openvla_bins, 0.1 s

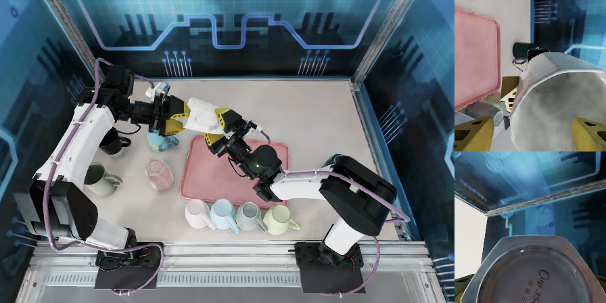R -40 -85 701, -64 -76 11, -41 45 79, 76. L -116 -85 694, 92 12 38, 39 -46 -80, 60. Camera 850, -1 -50 -87

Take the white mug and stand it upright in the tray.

128 128 128 128 128 128 145 130 128 129 128 128 128 164
